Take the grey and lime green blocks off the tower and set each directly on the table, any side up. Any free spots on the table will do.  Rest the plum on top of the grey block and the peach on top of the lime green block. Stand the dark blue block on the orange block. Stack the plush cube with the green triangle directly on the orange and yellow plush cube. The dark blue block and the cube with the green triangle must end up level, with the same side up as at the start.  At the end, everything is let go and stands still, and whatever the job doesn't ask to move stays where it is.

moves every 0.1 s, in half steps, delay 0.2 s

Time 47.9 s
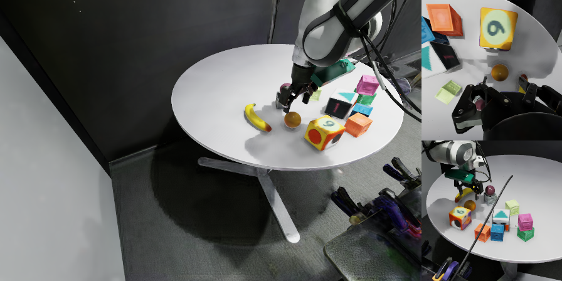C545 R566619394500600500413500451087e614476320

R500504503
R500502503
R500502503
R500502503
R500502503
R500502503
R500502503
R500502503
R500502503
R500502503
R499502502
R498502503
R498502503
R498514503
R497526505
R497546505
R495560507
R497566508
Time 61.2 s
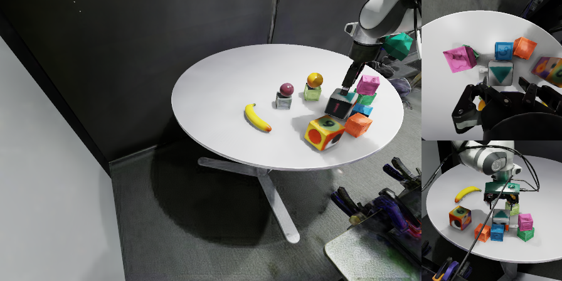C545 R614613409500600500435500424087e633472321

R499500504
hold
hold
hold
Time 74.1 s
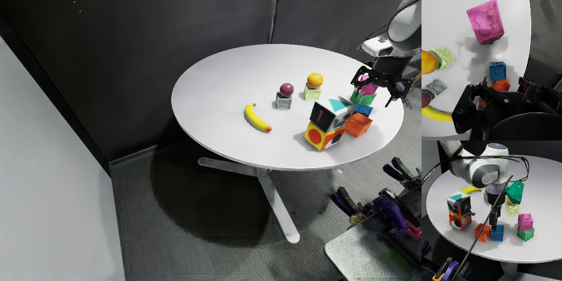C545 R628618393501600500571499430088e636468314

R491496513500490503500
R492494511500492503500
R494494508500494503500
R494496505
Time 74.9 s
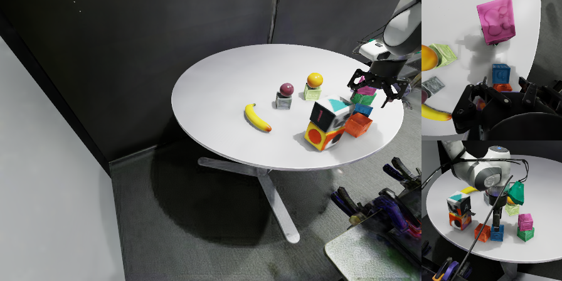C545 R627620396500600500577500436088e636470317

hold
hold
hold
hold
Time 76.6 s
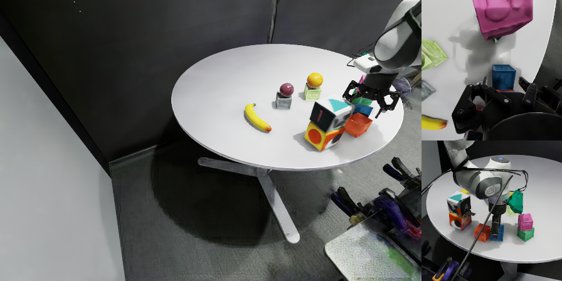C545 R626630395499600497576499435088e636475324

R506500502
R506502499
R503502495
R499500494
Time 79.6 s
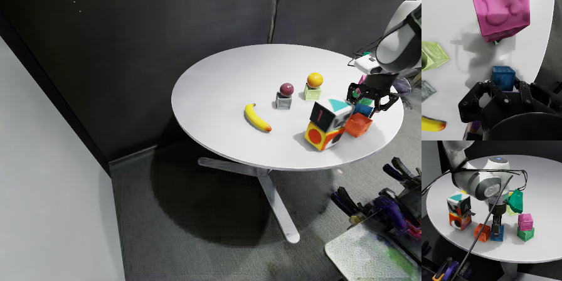C545 R627630395500600500577500436056e636475324

R497498500497500500460
R497478500498500499460
R496460502
R494418505500502500490
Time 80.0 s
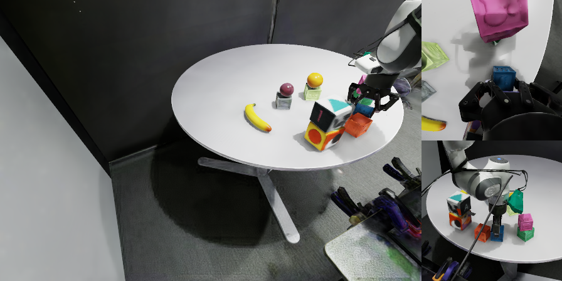C545 R627629395500600500576500436054e636474323

R494386505500506500490
R475368514502530501490
R459360522502554501490
R431388534502576501490
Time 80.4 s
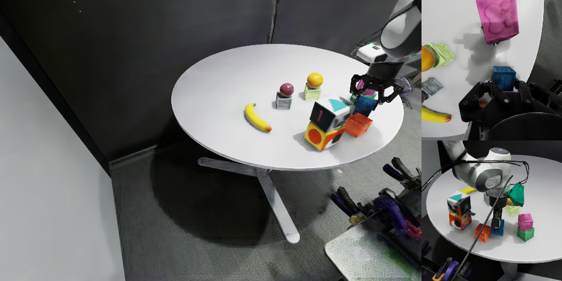C545 R626619396500600499575499434054e636470318

R407418547500588500490
R392458551500594500490
R387490552500596500490
R390514547500598500490
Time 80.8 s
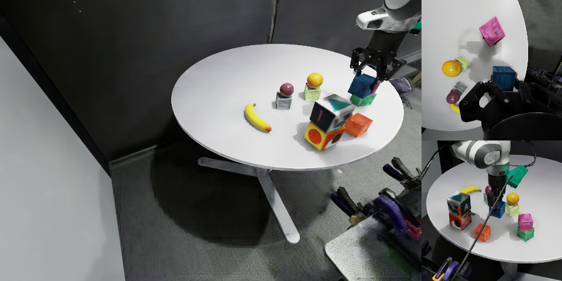C545 R618601400500600500548500412054e634464308

R395530543497598500490
R400542537497600500490
R402546533498600499490
R402550523498600499490
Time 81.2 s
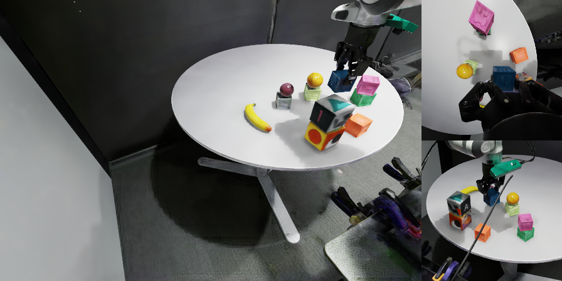C545 R601599404499600501501501400054e629466310

R398552515498600499490
R397558507501600498490
R396564501501598498490
R395582496502598497490
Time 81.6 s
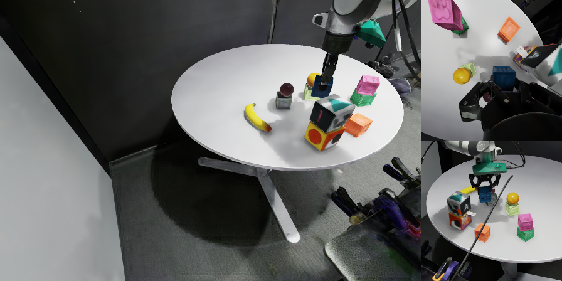C545 R586603403499600499453499412054e623469314

R397598493504598498490
R420614499504582498490
R441622507504566498490
R470608518504542498490
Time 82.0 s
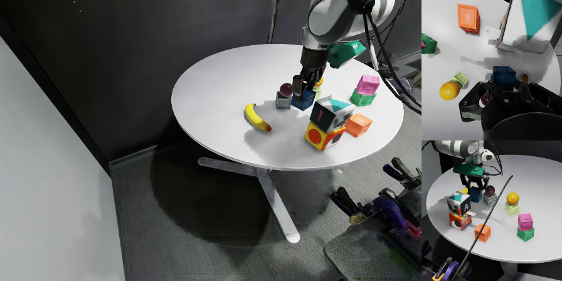C545 R571612398499600498417498444054e615474317

R487590528504524498490
R495566531504512498490
R496550529506508499490
R494536525506506499490
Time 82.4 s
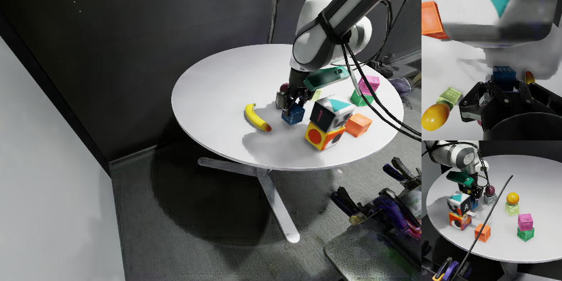C545 R566625397499600497408498462054e608480322

R495528521506504499490
R493522520504504498490
R494520518504504498490
R494522518504504498490
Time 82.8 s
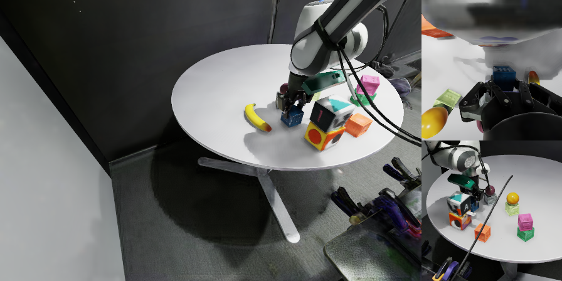C545 R566628398499600498407499463054e607483324

R496522516504504498490
R497522515
R497516510
R495510507
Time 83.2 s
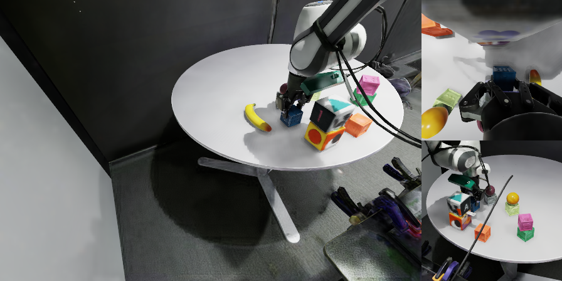C545 R566629399500600499407499464054e607483324

R497506505
R497506505
R497506505
R497506505
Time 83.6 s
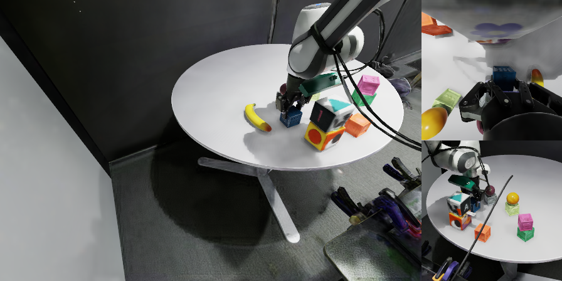C545 R566630399500600499407500464054e605484324

R499506502502500501534
R500504500502500501534
R500504500502500501534
R500502497500500500526
R498482499500500500518
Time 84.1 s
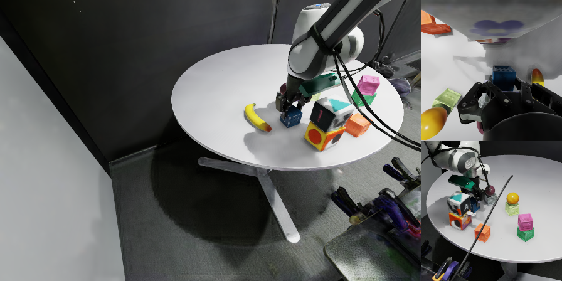C545 R566630400500600500407500464066e605484324

R499462502500500500509
R499440502504510498500
R502420497508518496500
R505416489514532490500
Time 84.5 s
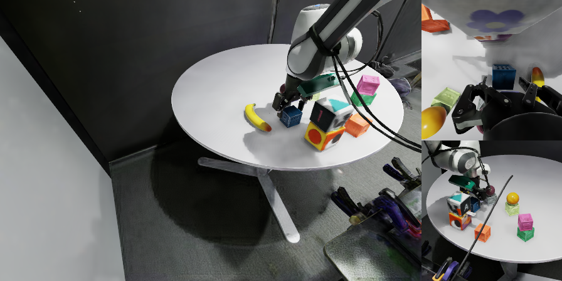C545 R565629401500600501406500465088e605484324

R508418481518542488500
R513430472520550485500
R514440470522554486500
R514448473525554486500
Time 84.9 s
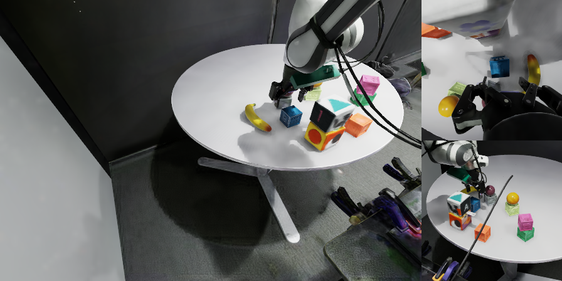C545 R563620404504599510402505482088e602481318

R514452478525554486500
R512458479525556486500
R511460481524556487500
R507470483523556485500
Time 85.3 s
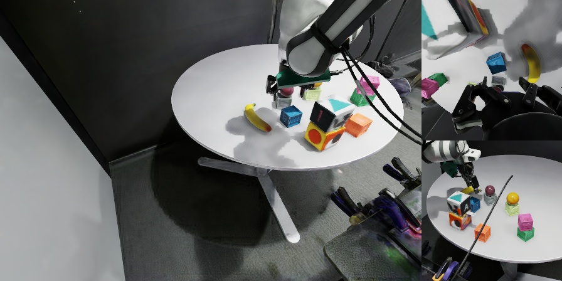C545 R561613404514597521401512512088e597478309

R503480485523556485500
R499494487524556483500
R498508489526558481500
R501518488527558480500
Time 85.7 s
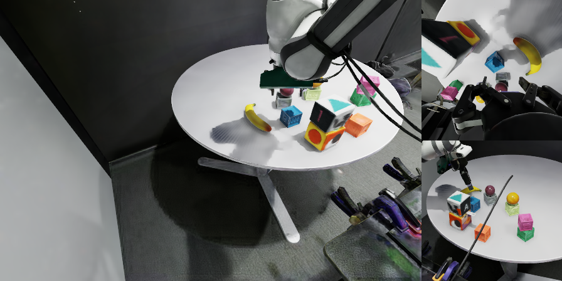C545 R559609402525593528410513541088e591479302

R505524489527556480500
R510528490528556478500
R513530489527558480500
R514536490527558480500
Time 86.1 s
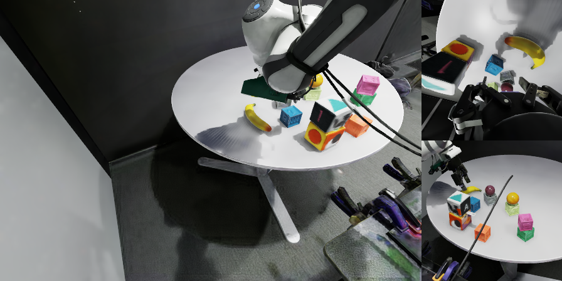C545 R556611399540587530427510567088e582485297

R513540492526558481500
R515546496522552484500
R516550499518544486500
R516538502511530488500
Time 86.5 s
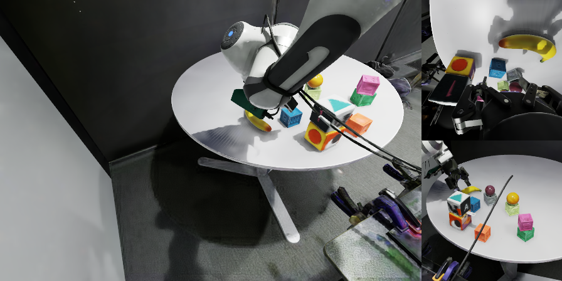C545 R556616396554579528449503586088e573495295

R518522503504518491500
R519508501499510494500
R518498498496508495500
R519494494495506497500
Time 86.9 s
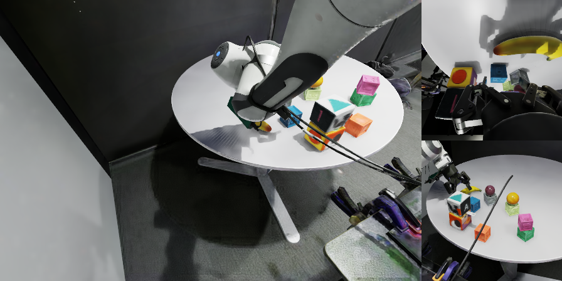C545 R556622397561575527461498592088e568503295

R520496492495506497500
R516500494494504498500
R512502494
R505502496
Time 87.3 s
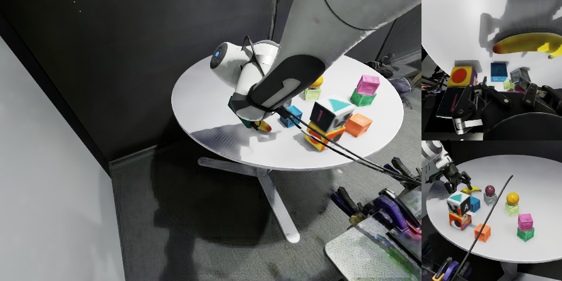C545 R557621397562574526463498593088e568504295

R501502496
R496502495
R496500495
R496498495
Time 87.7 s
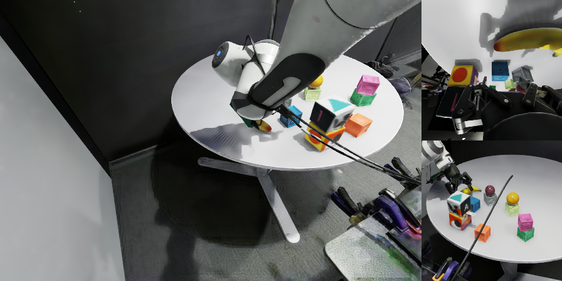C545 R558621397563574525465499594088e568504296

R498498496
hold
hold
hold
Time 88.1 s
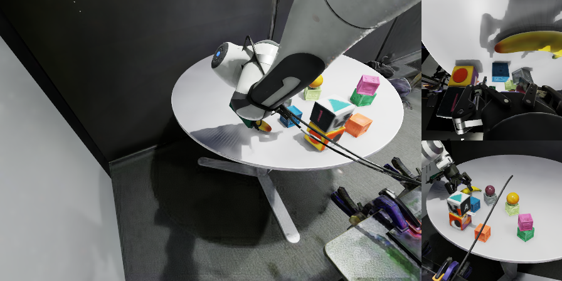C545 R558621397563574524464500593088e568504296

hold
hold
hold
hold
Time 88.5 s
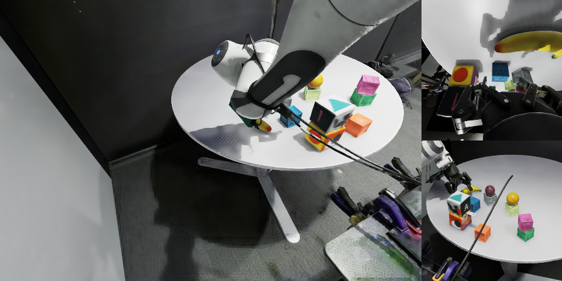C545 R558621396562574524464501593088e568504296

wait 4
R510508503
R518516506
R527526510502502501500
R530536517
R530544519
R530548524
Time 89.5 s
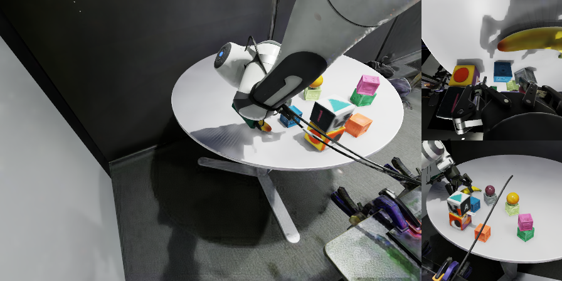C545 R561623396563574522465502594088e568504297

R527548524
R523546524
R512534521
R504524518
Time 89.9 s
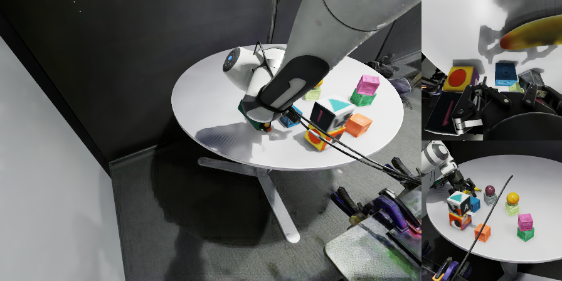C545 R566627397563575521466502594088e569505299

R497516515
R495514514
R495512514
R495512514
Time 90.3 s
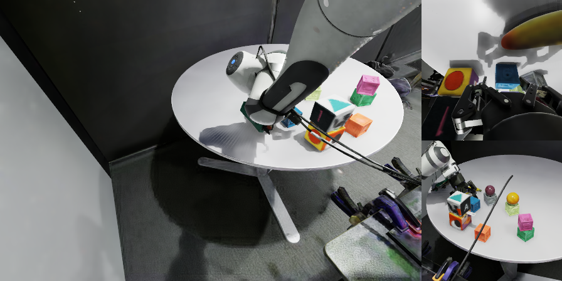C545 R568630398563575521466502594088e568506300

R498510513
R500508510
R499504509
R500500507
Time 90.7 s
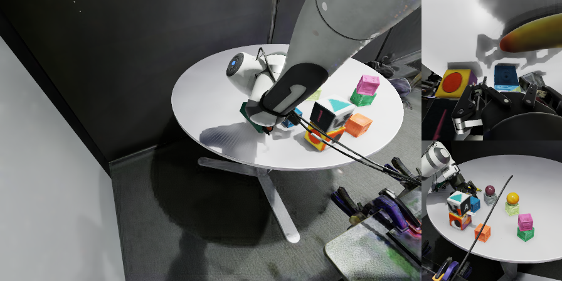C545 R567631399562575523465501593088e568507300

R498496506
R497496505
R496496502
hold
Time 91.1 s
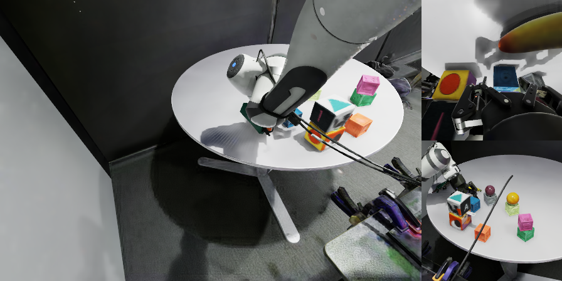C545 R567632399562575523465500594088e568508300

hold
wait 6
R504498498
hold
hold
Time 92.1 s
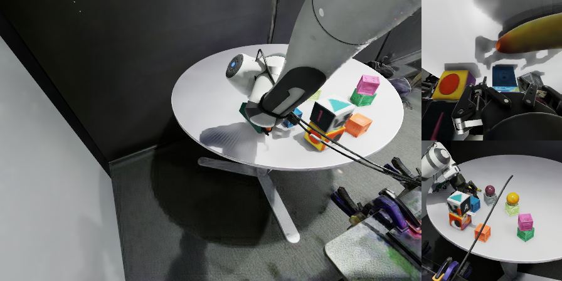C545 R567631400562575524465500594088e568508300

hold
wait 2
R500500500500500500460
R500500500500500500460
R500500500500500500460
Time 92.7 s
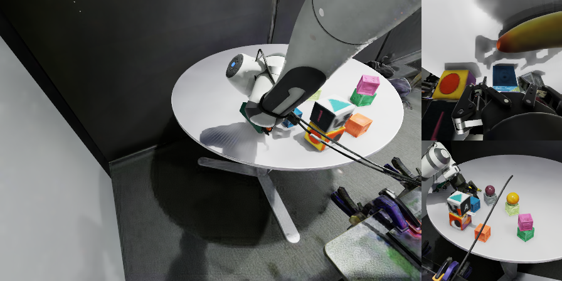C545 R567631400563574524465500594086e568508300

R500500500500500500460
R500498500500500500460
R500498500500500500460
R500498500500500500460
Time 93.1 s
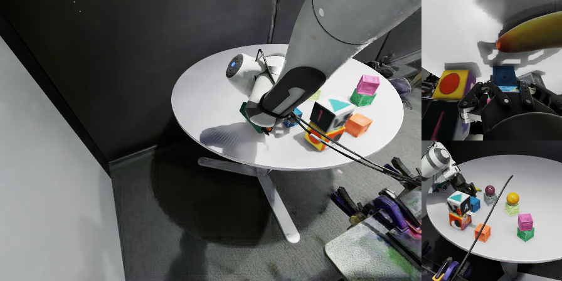C545 R567631400563574524465500594056e568508300

R500498500500500500460
R500478500500500500460
R500460500
R503420500497500505490
